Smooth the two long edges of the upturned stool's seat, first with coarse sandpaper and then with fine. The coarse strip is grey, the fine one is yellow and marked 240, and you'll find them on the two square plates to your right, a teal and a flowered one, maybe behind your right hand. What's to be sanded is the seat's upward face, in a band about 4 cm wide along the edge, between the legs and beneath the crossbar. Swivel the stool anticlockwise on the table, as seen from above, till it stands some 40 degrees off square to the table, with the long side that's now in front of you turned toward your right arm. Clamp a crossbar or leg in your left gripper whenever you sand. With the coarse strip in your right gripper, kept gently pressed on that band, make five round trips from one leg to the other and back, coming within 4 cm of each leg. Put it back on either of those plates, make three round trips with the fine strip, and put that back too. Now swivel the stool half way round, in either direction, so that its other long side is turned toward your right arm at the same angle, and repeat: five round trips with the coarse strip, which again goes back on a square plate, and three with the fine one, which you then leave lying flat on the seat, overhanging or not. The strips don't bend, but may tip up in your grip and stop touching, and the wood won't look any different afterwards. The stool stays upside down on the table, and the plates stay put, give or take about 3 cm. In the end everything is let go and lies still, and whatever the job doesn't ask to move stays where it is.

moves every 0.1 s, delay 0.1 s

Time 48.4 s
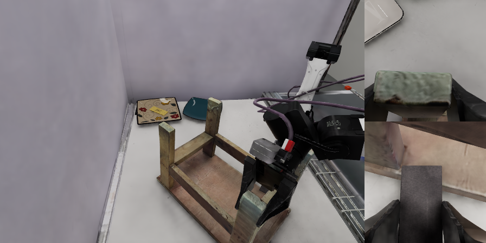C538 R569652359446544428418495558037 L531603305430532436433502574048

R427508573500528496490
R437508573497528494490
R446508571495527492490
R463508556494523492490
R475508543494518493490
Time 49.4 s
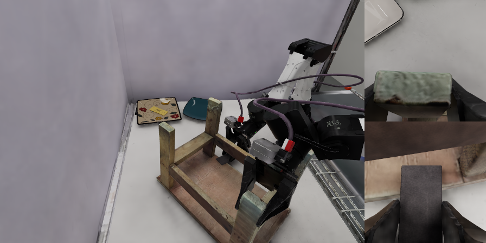C538 R542653387425544451447503585037 L531603305430532436433502574048

R564506433501476500490
R567506440504476502490
R565506447505476505490
R550506464506481506490
R536505477505486506490
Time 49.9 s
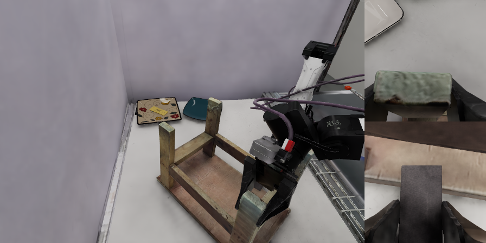C538 R567653361445544429421501561037 L531603305430532436433502574048

R508505497504496504490
R491506508503502502490
R471506524502509500490
R451506540501515500490
R432506560500524498490
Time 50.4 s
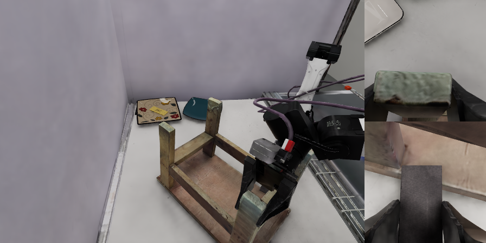C538 R569653359446544428418495558037 L531603305430532436433502574048

R426506572499528497490
R436506573497528495490
R445506570494527493490
R462507555493522493490
R475507542493518493490
